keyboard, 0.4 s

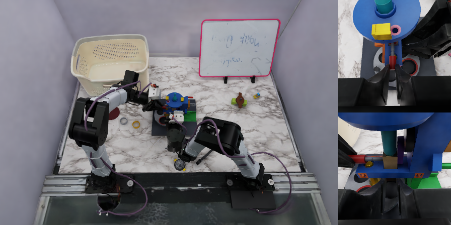R 29 879 483, 2 4 100, 100 1 -2, 20. L -32 835 504, 91 41 -1, -4 6 -100, 12. Camera 940, 1 87 49, 100 -1 0

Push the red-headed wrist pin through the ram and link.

R> x5 L> d5 s2 x12
